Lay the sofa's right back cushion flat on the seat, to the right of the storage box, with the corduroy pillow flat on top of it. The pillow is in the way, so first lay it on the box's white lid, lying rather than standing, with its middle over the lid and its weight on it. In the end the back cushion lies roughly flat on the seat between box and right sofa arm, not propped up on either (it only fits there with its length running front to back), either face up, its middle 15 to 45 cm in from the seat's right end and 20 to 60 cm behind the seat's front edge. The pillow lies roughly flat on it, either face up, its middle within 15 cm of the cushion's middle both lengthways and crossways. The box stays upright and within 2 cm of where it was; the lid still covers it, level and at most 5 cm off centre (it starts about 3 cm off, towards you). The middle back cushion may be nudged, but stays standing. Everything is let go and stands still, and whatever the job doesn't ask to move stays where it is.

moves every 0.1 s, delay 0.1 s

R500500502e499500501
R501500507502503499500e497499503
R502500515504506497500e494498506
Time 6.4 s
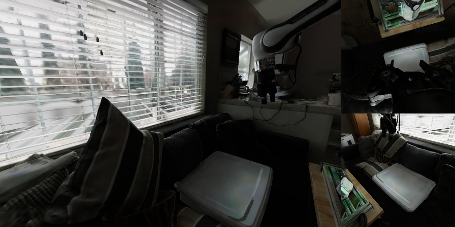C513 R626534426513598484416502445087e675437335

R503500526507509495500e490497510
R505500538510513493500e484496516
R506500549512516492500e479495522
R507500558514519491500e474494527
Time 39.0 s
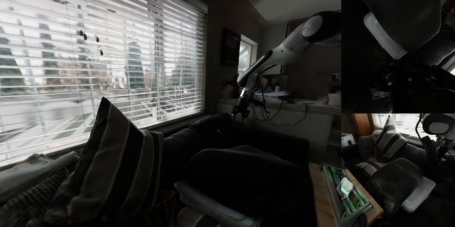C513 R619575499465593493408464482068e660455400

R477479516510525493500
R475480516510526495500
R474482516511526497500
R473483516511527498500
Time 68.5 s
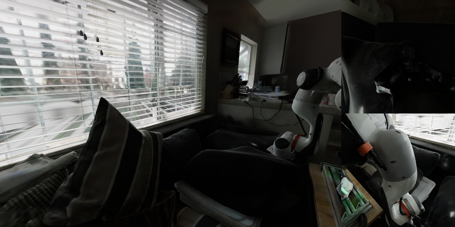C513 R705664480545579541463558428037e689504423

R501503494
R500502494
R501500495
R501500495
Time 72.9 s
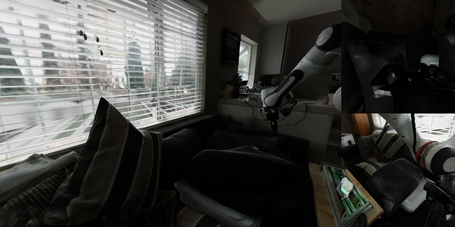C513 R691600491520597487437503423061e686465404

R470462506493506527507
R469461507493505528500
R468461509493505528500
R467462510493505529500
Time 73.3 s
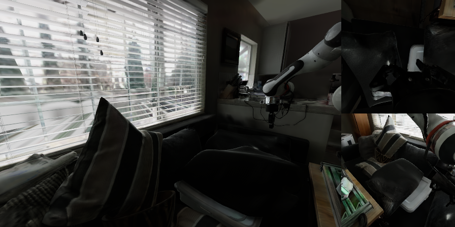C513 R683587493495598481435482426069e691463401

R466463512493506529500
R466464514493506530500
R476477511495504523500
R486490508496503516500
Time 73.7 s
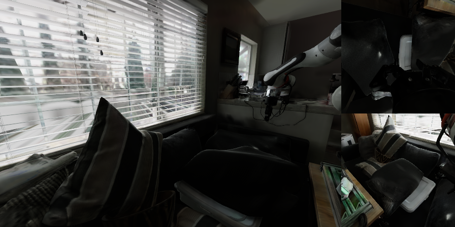C513 R673574496471593477438463431069e694465400

R493499504497502510500
R494502501497501508500
R495501500498501507500
R496500499498501506500
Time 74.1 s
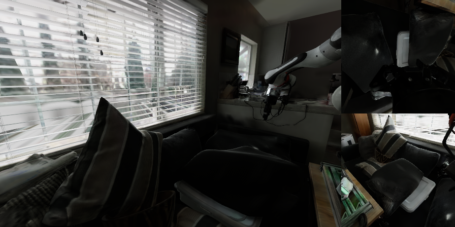C513 R671573497465590476440459432069e696467401

R498500500498501505500
R500500500499501503500
hold
hold
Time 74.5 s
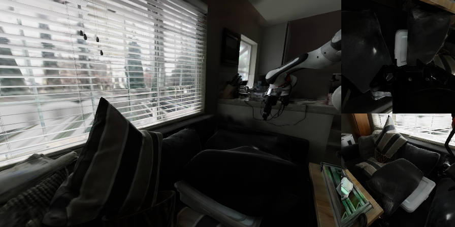C513 R671573497460588475441455433069e698469402

hold
hold
hold
hold
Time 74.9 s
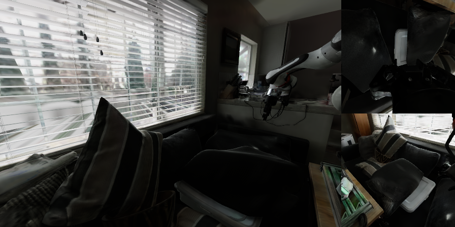C513 R670573498459588475442454433069e698470402

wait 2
R494512492497501502500
R487523484495502505500
R482532479493503507500
R480540476492504508500
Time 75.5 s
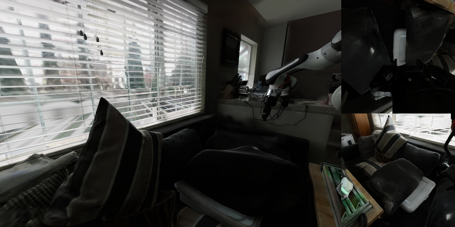C513 R668575495457586473443451434069e699470402

R479543476492505509500
R480542478492506509500
R479542480493506508500
R479542482493507508500
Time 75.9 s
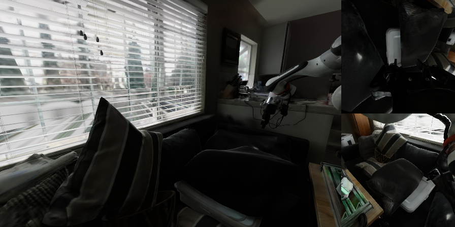C513 R662586487449579466447439441069e702476404

R479541482493507508500
R478542482493507508500
R478542481493507507500
R479542482493507507500
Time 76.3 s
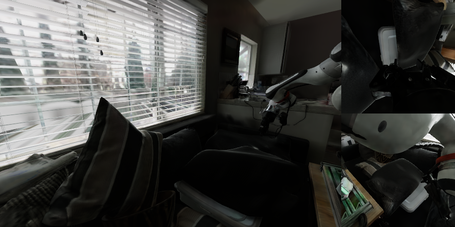C513 R655596480440570461451430448069e705483406

R478542481493507507500
R478542481493507507500
R478541482493507507500
R477541481493506507500
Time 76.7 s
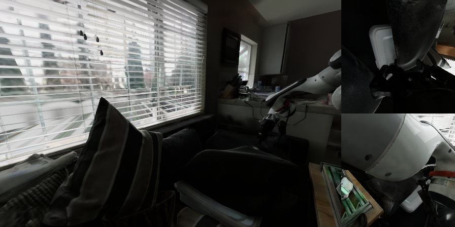C513 R649607474433561458456422456069e708491408

R475540481494506506500
R480532487496505504500
R479528489498504502500
R479525489500503500500
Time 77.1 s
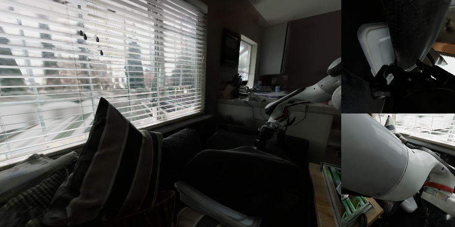C513 R642616468428553456460416463069e710499410

R484519492
R483518491
R483517492
R482517492
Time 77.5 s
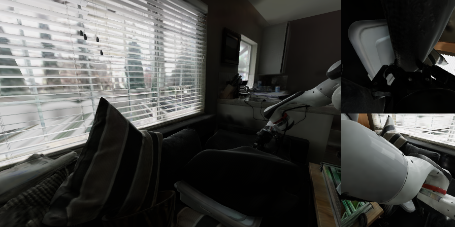C513 R638621465426552457461415464069e710502410

R486515494
R487514495
R489514495
R490514495
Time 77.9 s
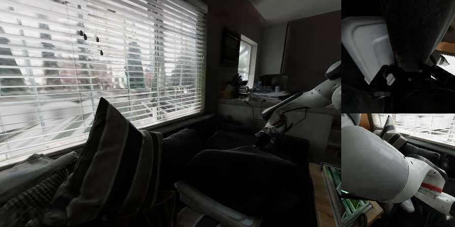C513 R634623463426552457461415464069e710503411

R490514495
R490514495
R490514495
R491513496501501497500
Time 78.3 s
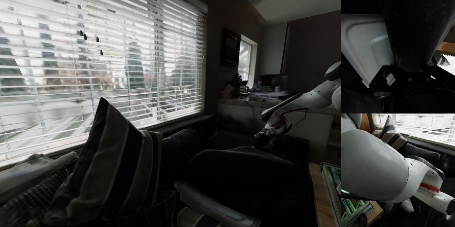C513 R632625462426552457461415464069e710504411

R493512497501501497487
R496510498501501497487
R497509498501501497489
R498509499501501497500
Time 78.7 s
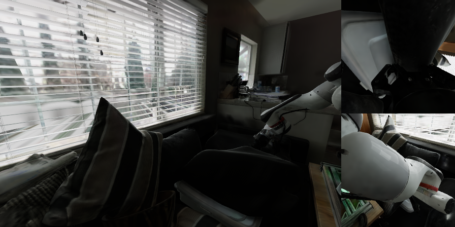C513 R630625461426552457461415464056e709505411

R498509499501501497500
R499508498
R500506498
R501504498
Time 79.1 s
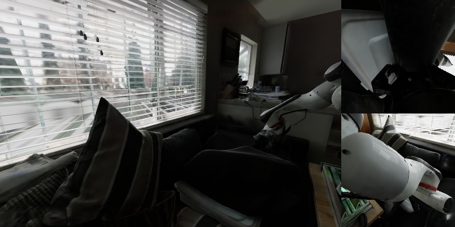C513 R629627461426553458460416464056e709505412

R501501499
hold
hold
R502499500499500499460
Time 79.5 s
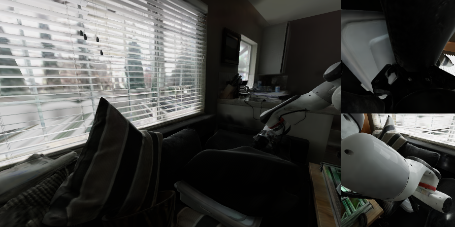C513 R629628461426554459459416464056e709505412

R502499500499500499460
R502499500500500500460
R502499500500499500460
R502499500500499500460
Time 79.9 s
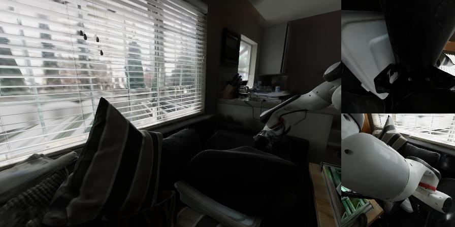C513 R629628461426554459459416465040e709505412

R502499500500499500461
R502499500500499500461
hold
hold
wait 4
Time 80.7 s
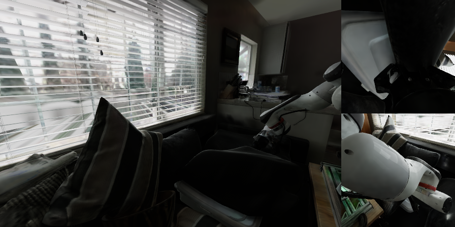C513 R629628461426553458459416465039e709505412

hold
hold
hold
hold
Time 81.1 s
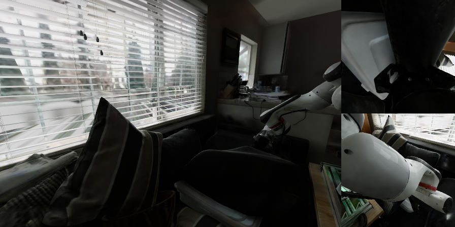C513 R630628461427553458459416464039e709504412

R496478496504500496490
R492455491507500492490
R488434486511501488490
R486419480512502485490
R487414475511503484490
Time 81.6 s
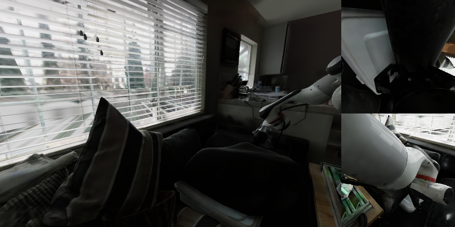C513 R627618462430559460457421457038e708494409

R490415470511504483490
R494419471510505483490
R496420471509506485490
R499421475508507486490
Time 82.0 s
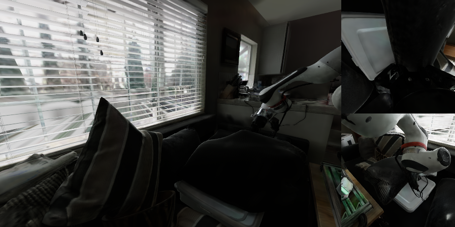C513 R623593458440574469447434446037e703468396

R502422479508507486490
R506426485507508486490
R508449488504508489490
R509455491502508490490
